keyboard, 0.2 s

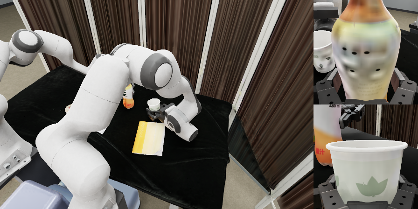R -26 752 782, -62 15 77, 78 0 63, 62. L -179 695 834, 47 28 -84, -87 0 -49, 63. Camera 792, 0 68 73, 100 0 0

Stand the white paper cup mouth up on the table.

R> z2 L> x40
